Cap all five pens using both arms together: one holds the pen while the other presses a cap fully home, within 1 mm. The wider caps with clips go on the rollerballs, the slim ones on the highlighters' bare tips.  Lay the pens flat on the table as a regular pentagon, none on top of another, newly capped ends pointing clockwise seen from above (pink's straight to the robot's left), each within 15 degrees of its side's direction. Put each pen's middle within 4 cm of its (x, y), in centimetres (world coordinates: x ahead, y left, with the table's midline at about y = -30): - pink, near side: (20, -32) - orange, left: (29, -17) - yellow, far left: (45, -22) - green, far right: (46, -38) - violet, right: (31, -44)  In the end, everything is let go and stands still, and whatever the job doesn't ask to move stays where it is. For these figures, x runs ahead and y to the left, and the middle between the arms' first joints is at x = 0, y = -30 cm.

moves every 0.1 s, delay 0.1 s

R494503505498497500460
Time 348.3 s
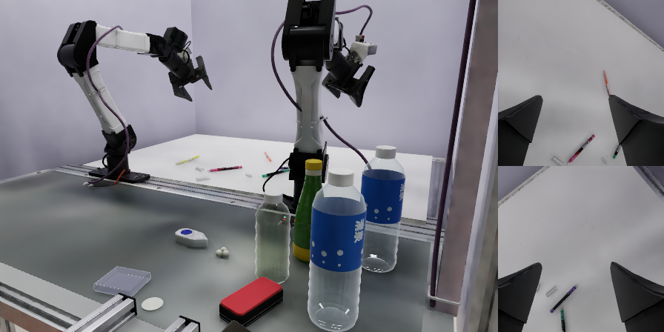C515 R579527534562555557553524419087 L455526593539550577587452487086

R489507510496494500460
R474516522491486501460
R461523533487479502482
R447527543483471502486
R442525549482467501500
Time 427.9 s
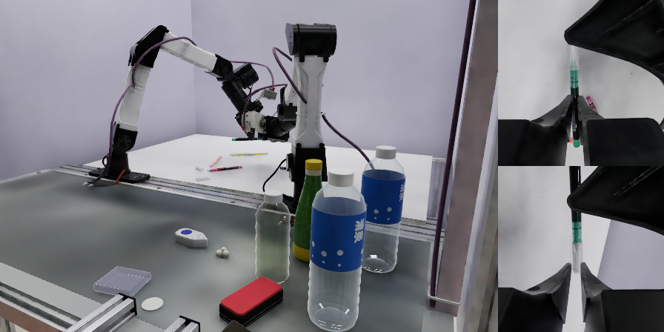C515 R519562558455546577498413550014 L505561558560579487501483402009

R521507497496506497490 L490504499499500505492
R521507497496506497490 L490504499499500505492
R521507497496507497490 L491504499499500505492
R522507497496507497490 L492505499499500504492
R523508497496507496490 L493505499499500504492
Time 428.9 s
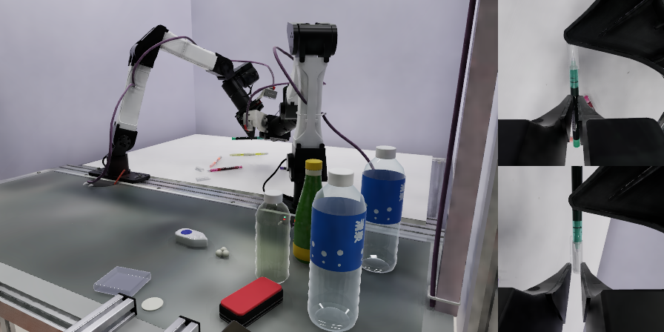C515 R519561557452545575497413550014 L505560557559579486500482402009

R514509500497507497490 L492507499500499504492
R514509500497507497490 L492507499499499504492
R513508500497506497490 L493506499499499504492
R512508500497506498490 L493506499499499503492
R511508500497505498490 L493505498498499503492
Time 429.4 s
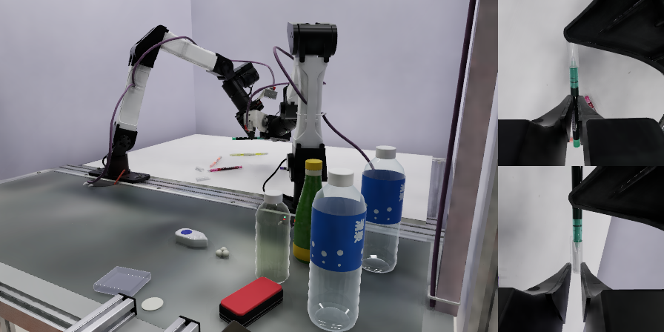C515 R520562557454546576497414551014 L505561557559580486500483401009

R510507500498505498490 L493504498499499503492
R494500501
R478493502504492503490 L505497499500500497492
R476492502504491504490 L508495500500500496492
R480492502504492504490 L508495500500500496492
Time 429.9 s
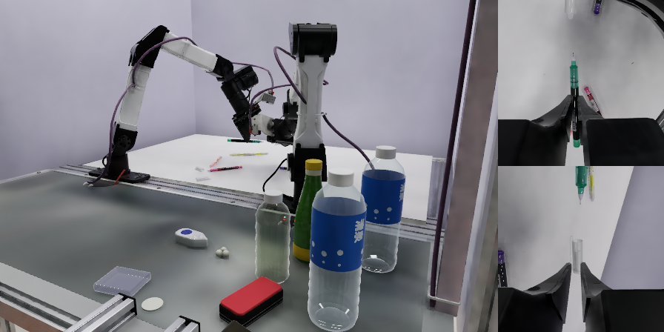C515 R528566556466553578498417556014 L501563557553584486503482402009

R486492502504493504490 L508495500500500496492
R491494502503495503490 L508495500500500496492
R494496501502497502490 L507495500500500496492
R497499500 L505496500499500497492
L503497499
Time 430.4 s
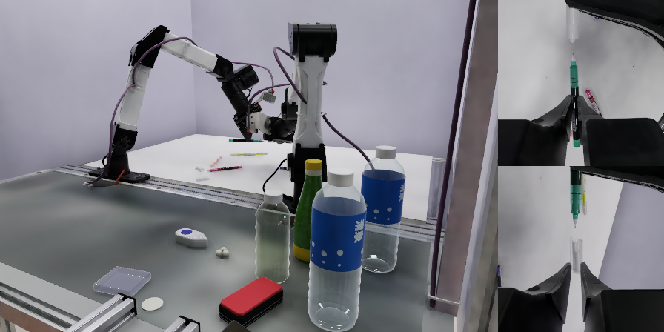C515 R524563557459549577498415552014 L503563558556582487502483401009

L501498498
R501502499 L500498498
R501503499
R501503499
R501503499
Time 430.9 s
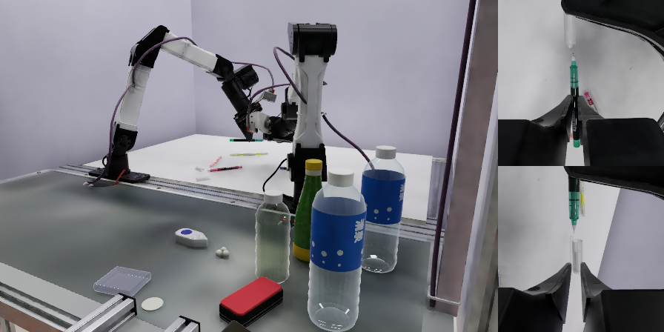C515 R524563557459548578498415552014 L503562557557581486502482402009

R501502499
R501502499
R501502499
R501502498
R500501498
R499501498
R498500498
R499499498
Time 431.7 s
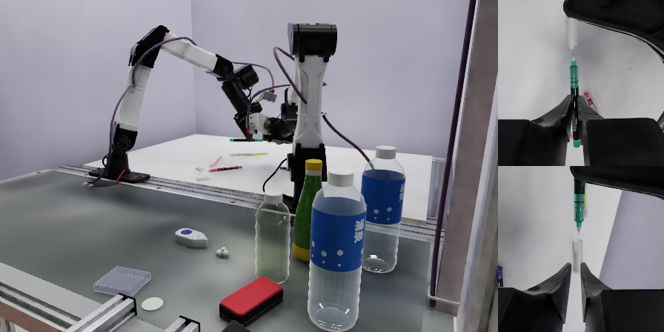C515 R523564556459549577497415553014 L503562557557581486502482402009

R500498499
R502497500
R502496501
R502495501
R502495501
R502495501
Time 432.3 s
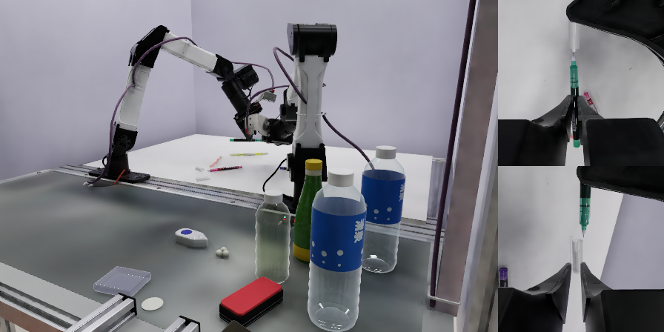C515 R523565556459550576497416554014 L503562557557581486502482402009

R501495501
R501495501
R500495501
R500496501
R500497501
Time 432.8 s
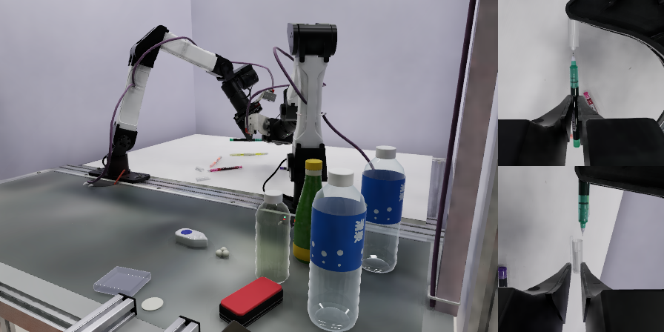C515 R523564556460549577498415553014 L503562557557581486502482402009

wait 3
R499498500
R498498500
R496497501
R494499501
R492500501
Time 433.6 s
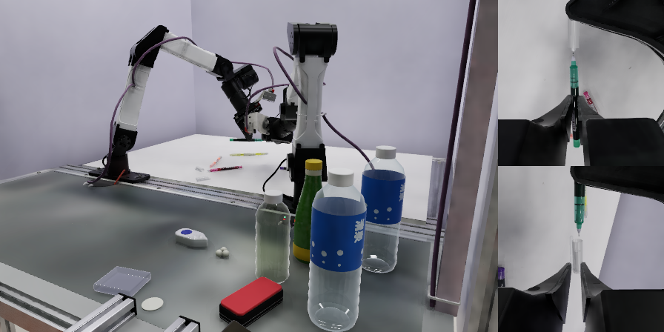C515 R522564556459549577497415553014 L503562557556581486502482402009

R492500501
R492499501
R493499502
R494499502
R495499502 L502500501
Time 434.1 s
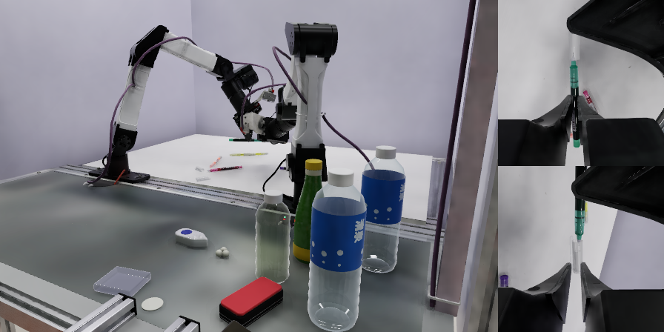C515 R519564556459549577497415553014 L502562557556582486502481402009

R496499502 L502500501
R495499502 L502499501
R487498500500497502490 L509495502502501496492
R479497499500493503490 L515492503502502493492
R465495495501486506490 L527483504504503487492
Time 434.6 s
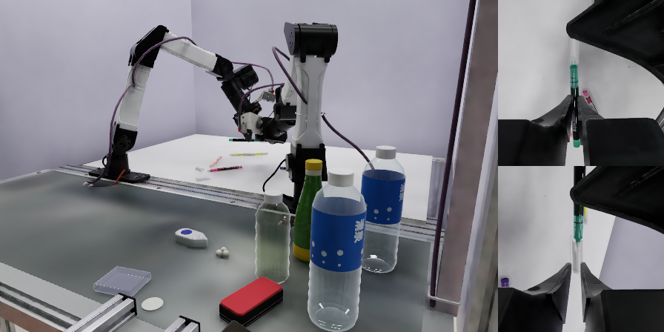C515 R518563556461549578497415553014 L502562557556582485502481402009

R451492491501479508490 L539474505506504480492
R445491489501476510490 L545469505507505477492
R438489487502473511490 L550464508507505475492
R439489487502474510490 L549465508507505475492
R439489487502474510490 L549465508507505475492
R440489488502474510490 L550464508508505474492
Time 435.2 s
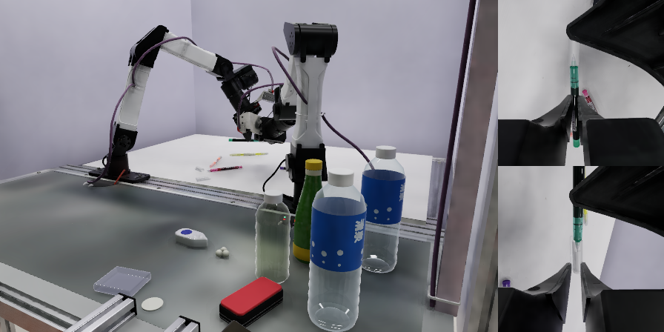C515 R517564556460549577498415553014 L502562557555582485502481402009

R441489488502474510490 L550464508508505474492
R458492493502482506490 L536476508506503482492
R475496498501490503490 L522487507504501489492
R486498501501495501490 L512493506503500494492
R496499503501499499490 L503500505501499499492
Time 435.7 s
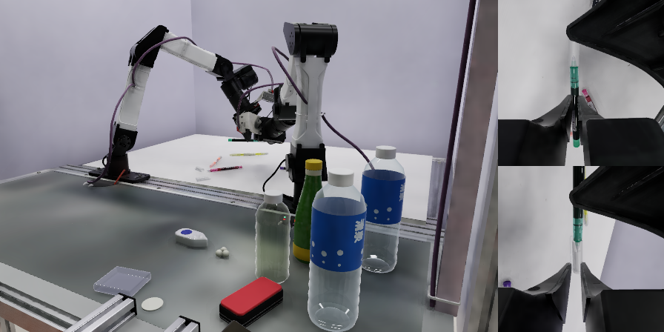C515 R517564556460549577498415553014 L502562557555582485502481402009

R496499503 L503499504
R495499502 L504499503
R494499502 L504499502
R494499502 L504499502
R495499502 L504499502
R495499502 L504499502
R495499502 L504499502
R495499502 L504499502
R495499502 L504499502
R495499502 L504499502
R495499502 L504499503
R495499502 L504499503
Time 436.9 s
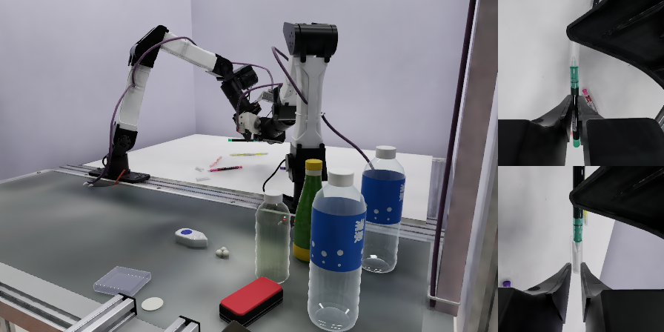C515 R517564556461549578498415553014 L502562557555582485502481402009

R496499501 L504499502
R496499501 L504499501
R496499500 L504499501
R496499500 L504499502
R497499500 L504499502
R497499500 L504499502
R497499499 L504499501
R497499499 L504499501
R497499499 L504499501
R497499499 L503499502
R497499499 L503499501
R497499499 L503499501
R497499499 L503499501
R497499499 L503499501
R503499499 L503499501
R509499499500498502490 L503499501
R519500499 L503499501
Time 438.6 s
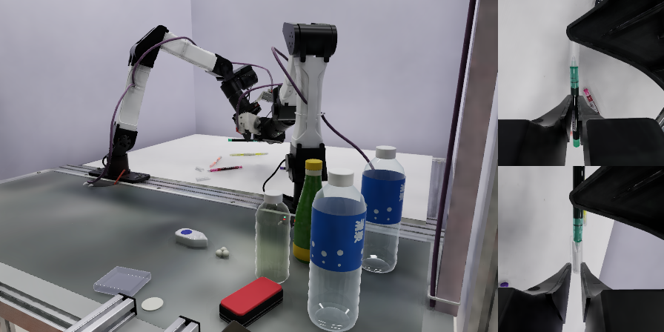C515 R517563556461549578497415552014 L502562557555582486503481402009

R529500499499499501490 L502499501
R526502497
R523506496497502500490 L494503499500500504492
R520509494496505500490 L489506497499500506492
R519509494495506500490 L488506497499500506492
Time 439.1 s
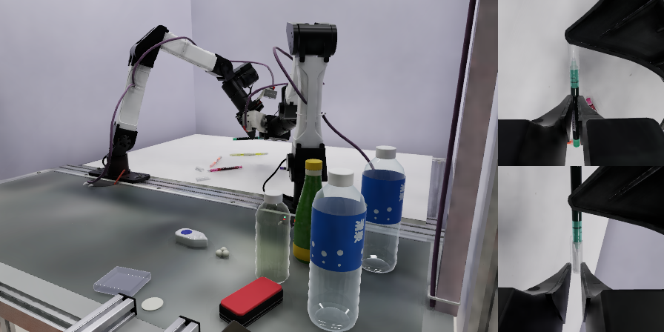C515 R520561558455546577495413549014 L506561558561578487501483402009

R519510494495506500490 L488506497499500506492
R519510494495506500490 L488506498499500506492
R520509495495507500490 L489506498499500506492
R518509495496507499490 L491506498499500505492
R517509496496507498490 L492506497499500504492
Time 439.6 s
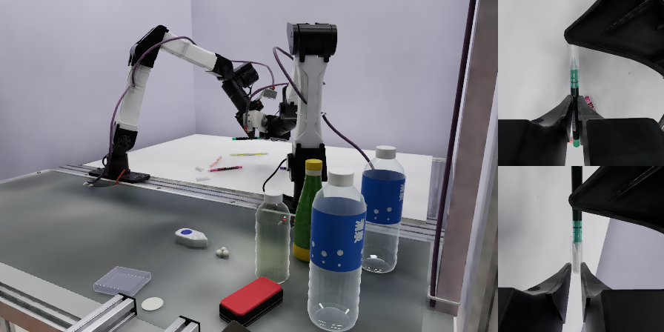C515 R519561557453546575496413550014 L505560558560579486501482402009

R517510497496507498490 L492506498499500504492
R516510497497507498490 L491507498499500504492
R514509498497507498490 L491507498499500504492
R514509498497507497490 L492506498499500504492
R513509498497507498490 L491506499499500504492
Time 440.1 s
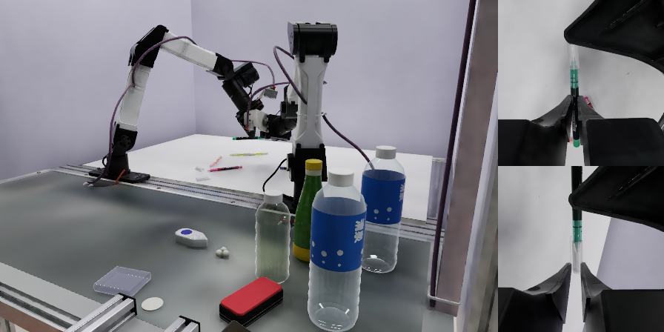C515 R520561556452546575496414550014 L505560557560579486500482402009

R513509498497506498490 L491506499499499504492
R512508499497506498490 L492505499499499504492
R511507499498505498490 L493504500499499503492
R510507500498505498490 L493504500499499503492
R509507499498505498490 L493504500499499503492
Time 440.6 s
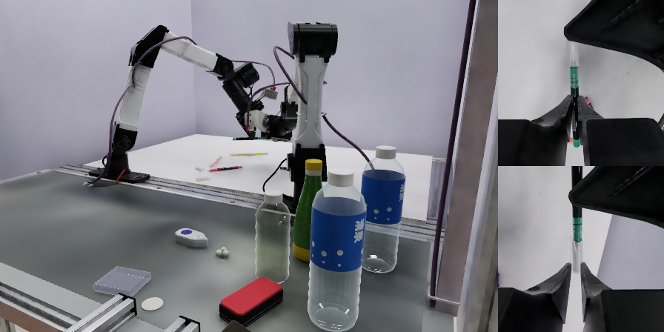C515 R522562556456548576497414552014 L504561557558580486501483402009

R497499501
R481489506504493503490 L508497496499501496492
R478487506505491504490 L510496496499501495492
R480487506505492504490 L510496496499501495492
R485487506505494503490 L509496498499501495492
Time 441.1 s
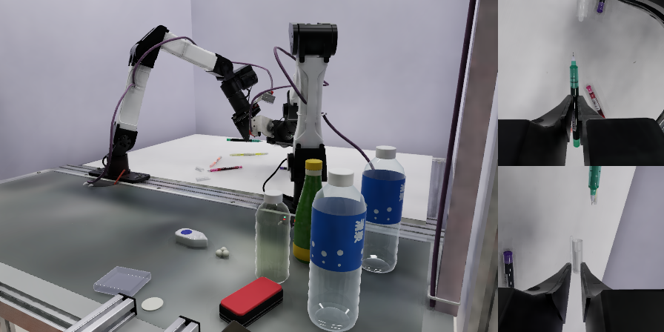C515 R527566554463553577498417556014 L501563558553584487503483402009

R490488506504495503490 L509496498499501495492
R494490506504497502490 L507497498499501496492
R498492505503499501490 L504497498
R500495505 L502498498
R502498503 L500499498
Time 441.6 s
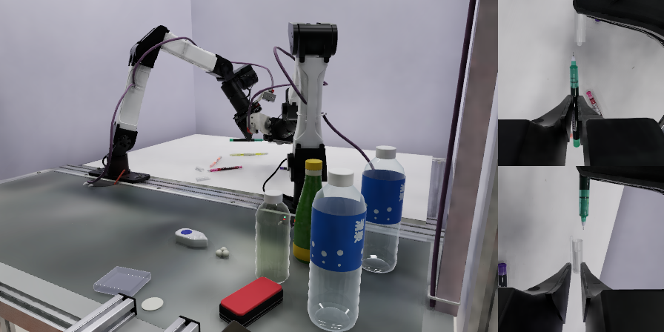C515 R524563556459549577497415552014 L503562558557581486502482402009

R502500501
R502502500
R502503499
R502503499
R502502499
R502502499
R501502499
R501502499
R501502499
R501502499
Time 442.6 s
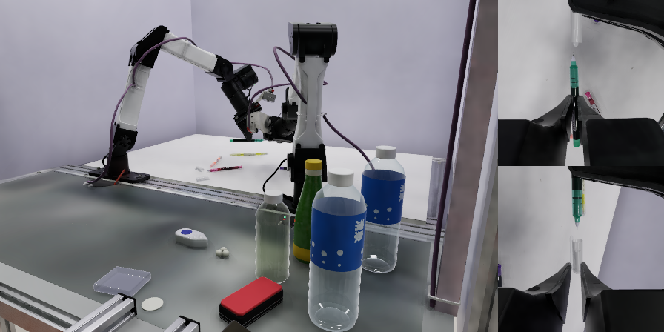C515 R524563556459548577498415552014 L503563558557581486502482402009

R499502501
R497503503
R495503503
R493500503
R491496503
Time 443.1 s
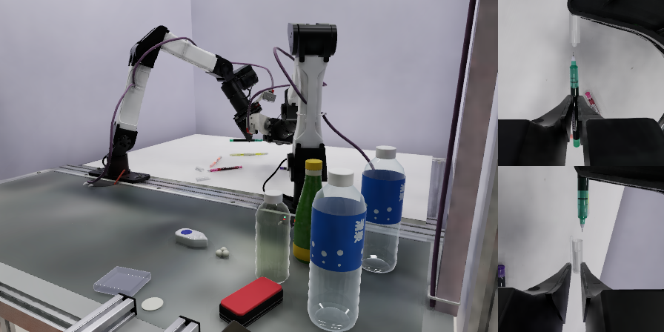C515 R523565556460550577497416554014 L503563558557581486502482402009

R490495503
R490495503
R490495503
R492494504
R492494504
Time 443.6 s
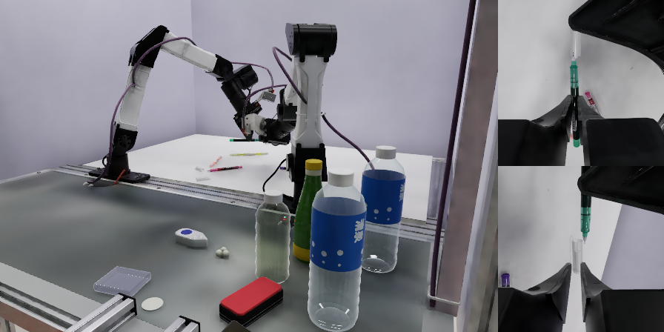C515 R520565556459551576497416554014 L503562558557581486502482402009

R493494504
R494494504
R494494504
R495494504
R496494504
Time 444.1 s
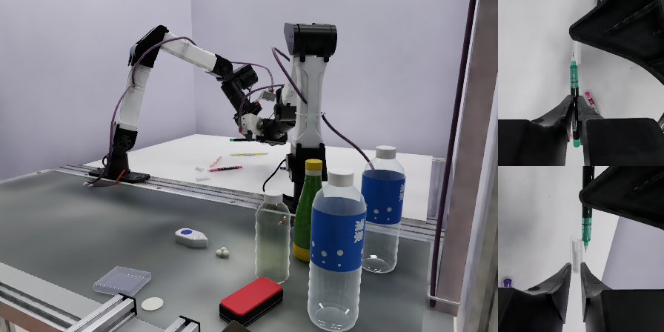C515 R518565556460551576497416554014 L503562558557581486502482402009

R497494505
R498494505
R498494504
R498494504
R498493503
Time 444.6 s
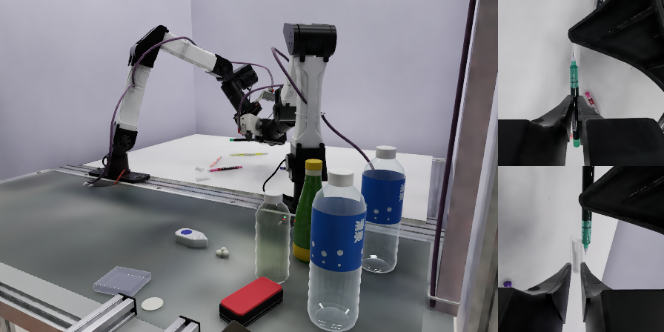C515 R517565556460551576497416554014 L503562558557581486502482402009

R499494503
R499494503
R499494503
R499495503
R499495502
R499495502
R499495502
R499496502
R499496502
R499496502
R499496502
R499496502
R499496502
R499496502
R499496502
R499496502
R500496502
R504496502
R509496501501499501490
R517497501
R524497501
R522496501
R516497499 L498502500
R502505494498498498490
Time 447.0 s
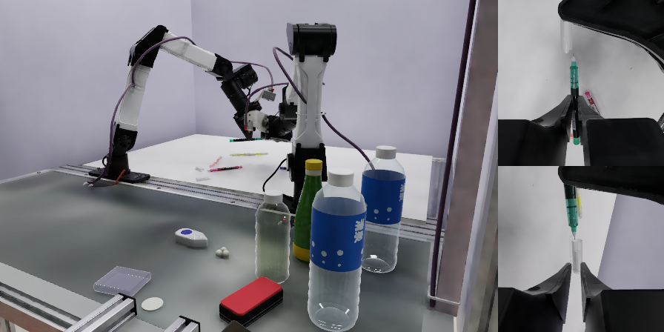C515 R524559561460544581500412548014 L502562558556581486502482402009

R496517486493498498490 L502500501
R497522484491499498490 L504499502
R498523483490499498490 L504499502
R502524484490500498490 L504499502
R504524484490500498490 L504499502
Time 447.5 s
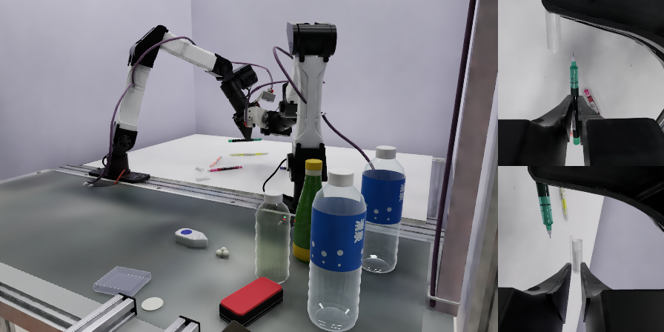C515 R522557561458541581499411545014 L502562557556582486502482402009

R504524484490500498490 L504499502
R504524484490500498490 L504499502
R504524484490500498490 L504499502
R504524484490501498490 L503499502
R503524485490501499490 L503499501
R502522487491501499490 L502499501
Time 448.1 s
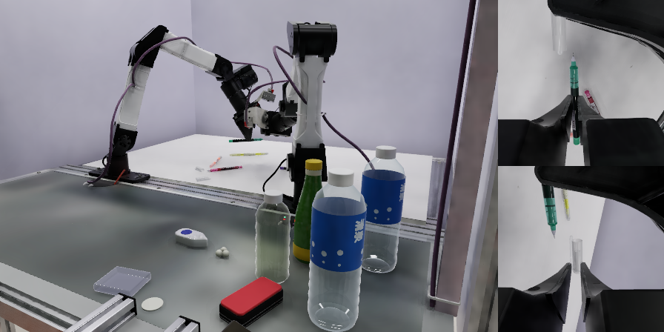C515 R522558560458544580498412547014 L502562558556581486502482402009

R503516492494501500490
R502508497497501500490
R502503500
hold
hold
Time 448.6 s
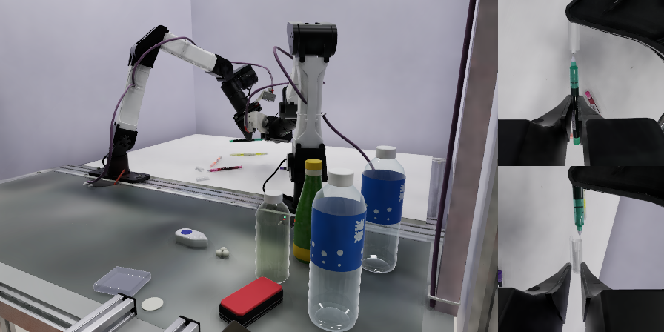C515 R522563557459549577497415553014 L503562558557581486502482402009

hold
L500500500500500501492
L500500500500500502492
L500501500500500504492
L500499500500500505492
L499499498500501505492
L498500497500501505492
L496500497500500504492
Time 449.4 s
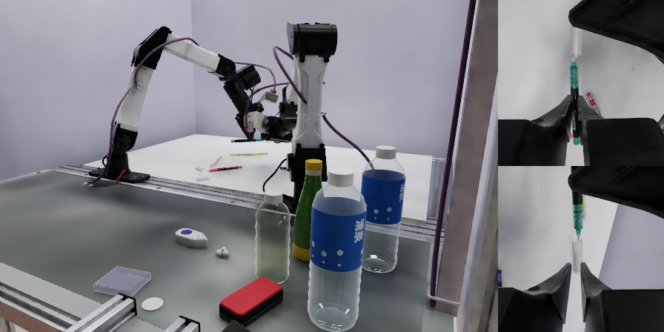C515 R522563557459549577497415553014 L504563558555583486502482402009

L496500497500500503492
L496499497
L496499497
L496499497
L497499498
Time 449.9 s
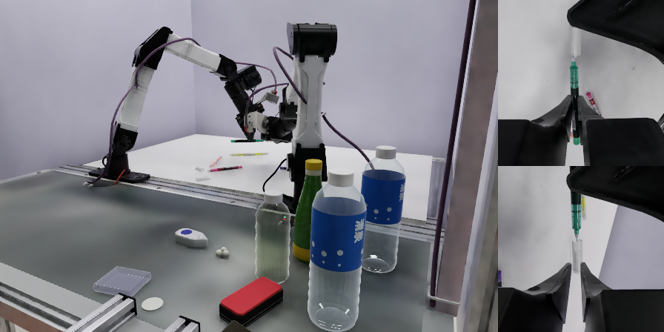C515 R522563557459549577497415553014 L504563558553584486503482402009

L498498499
L499497500
L500498500
hold
hold
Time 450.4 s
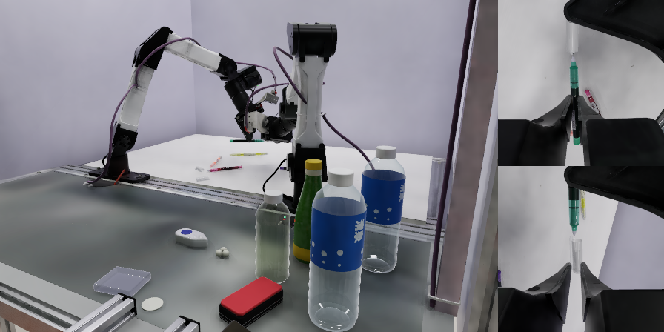C515 R522563557459549577497415552014 L503563558552584486503482402009

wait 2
R498500500
R496501499
R495501500
R495501500
R493502499
R492502499
R491501499
R490501499
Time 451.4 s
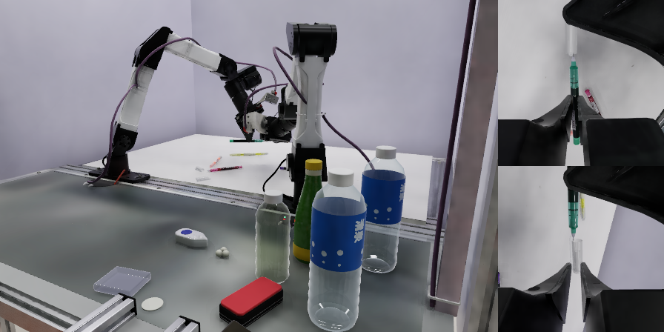C515 R521563557460549578497415552014 L503563558552585486503482402009

R489501498
R488501498 L501498500
R488501498 L502498500
R487500498 L502498500
R487500498 L503498500
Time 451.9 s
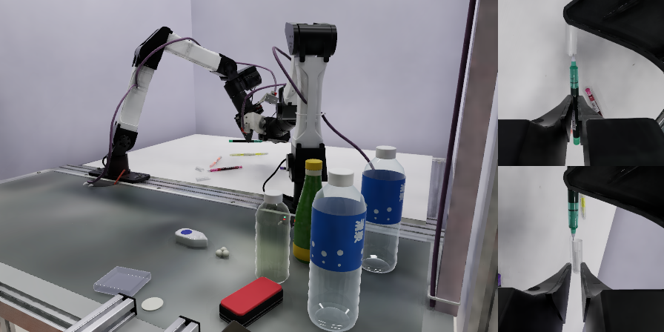C515 R521563558462549578497415552014 L502563558551585487503483402009

R487500498499498502490 L503498500
R487500498499497502490 L503498499
R487500498499497502490 L503498499
R487500498499497503490 L503498499
R487500498500497503490 L503498499
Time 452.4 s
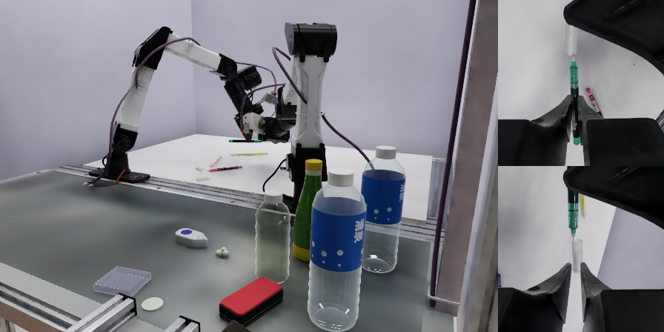C515 R521563558463550579497415552014 L502563558551585487504483402009

R488500498500496503490 L503498499
R489500498500496502490 L503498500
R490499498500496502490 L504497500
R491499498500496502490 L505497500
R492499499500496502490 L505497500
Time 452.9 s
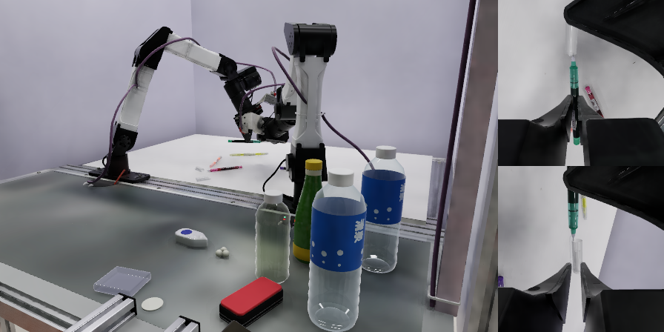C515 R520564557463550578498415553014 L501564558550586486504482402009

R492498499500496502490 L505497500
R492498499500497501490 L505497500
R493499499501497501490 L505497500
R493499499500497501490 L505497500
R493499499500497501490 L505497500
R493498499501497501490 L505497500
R493499499501497501490 L505497500
R493498499501497501490 L505497500
R493498499501497501490 L505497500
R494498499501497501490 L505497500
R494498499501497501490 L506497500500501497492
R493498499501497501490 L506497500
R498499499501497502490 L506497500
R503499499501496502490 L505497500
R510499499500497501490 L505497500
R518500499500497501490 L505497500
R517500499 L505498501
R515500499 L503498501
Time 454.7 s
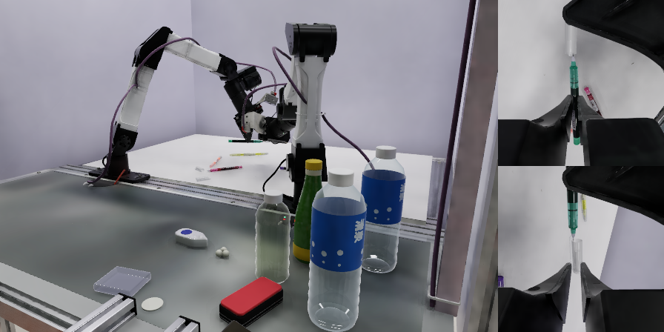C515 R520563557458548577499415553014 L503563558552584486502482402009

R516502500500503497490 L494502500501499503492
R517504500499505496490 L491504500501499505492
R517504500499505496490 L491504500501499505492
R517504500499505496490 L491504500501499505492
R517504500499505496490 L492504500501499505492
R517504500499505495490 L492503501501499505492
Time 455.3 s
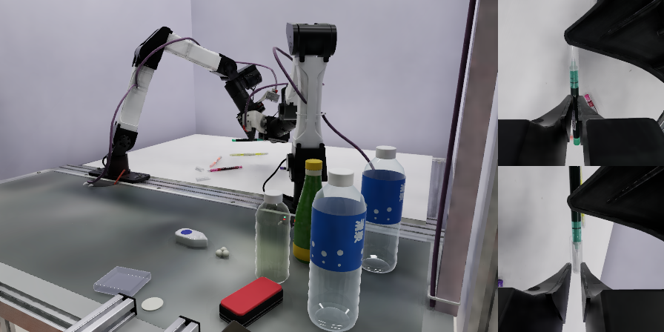C515 R519563557454547575499415552014 L505562558555582485501481402009

R518504501500506495490 L493503501501499504492
R518503501500506495490 L493503501501499504492
R517503501500506496490 L494503501500499503492
R516503501499506496490 L494503501500499503492
R514503501499506497490 L494503501500499503492
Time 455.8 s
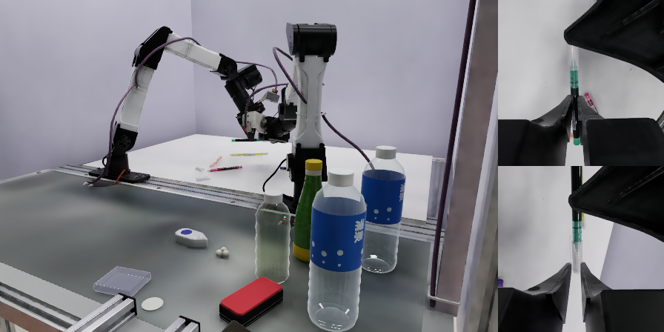C515 R519563557454547575497415552014 L505562557554583486501482402009

R514503501499506497490 L494503501500499503492
R512503500499505498490 L494503501
R511503500499505498490 L494503501
R511503500499505498490 L494503501
R510503500499505498490 L494503501
R510503500499504498490 L494503500
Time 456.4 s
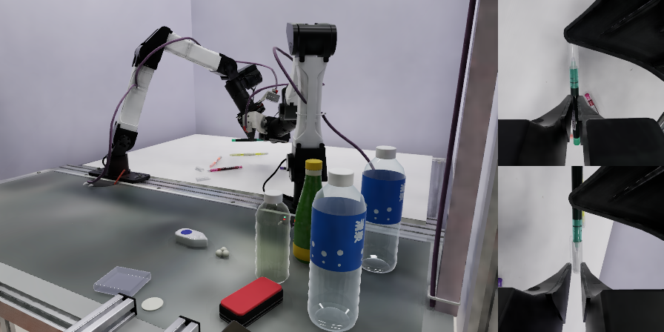C515 R520563557455547576497415552014 L504562558554583486502483401009

R507502500499503498490 L495502500
R492497500500497501490 L503500500
R484495500501494503490 L507498502500501497492
R484493501502494503490 L508498501500501496492
R485493501502494503490 L507498502500501496492
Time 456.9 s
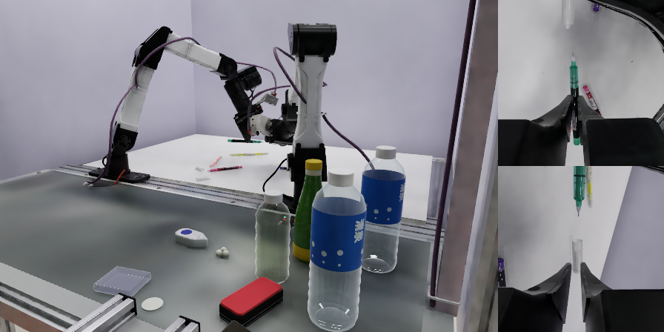C515 R526566557464552578498416555014 L501563557549586486503482402009

R489493501502495503490 L507498501500501496492
R493493502502497502490 L507498501500501497492
R496494502502498502490 L506498500
R498495503 L504499499
R500496503 L503499499
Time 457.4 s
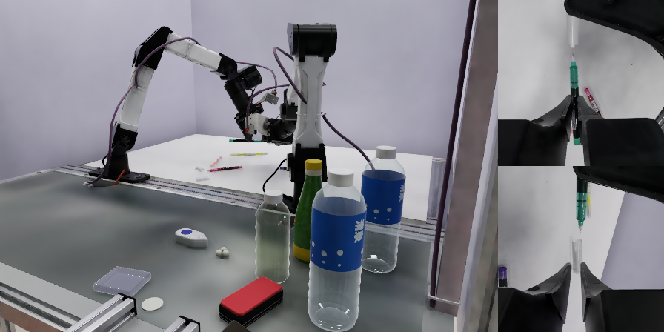C515 R523565556459550576497416554014 L503563557551585486502482402009

R501496503
R501496503
R502497503
R502497503 L499502500
R502498502 L499503500
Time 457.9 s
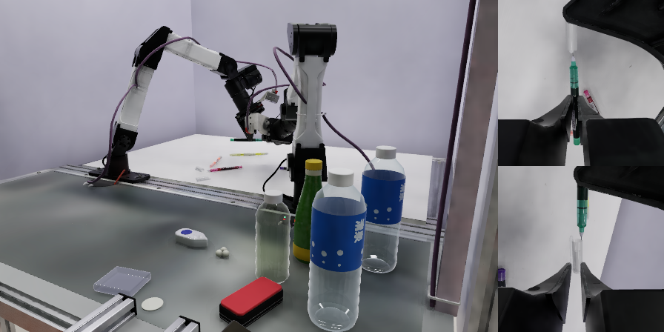C515 R522564556458549576497415553014 L503562557552584486502482402009

R502499502 L499503500
R501499502 L499502500
R501499501 L499502500
L499503500
L499502500
L499502500
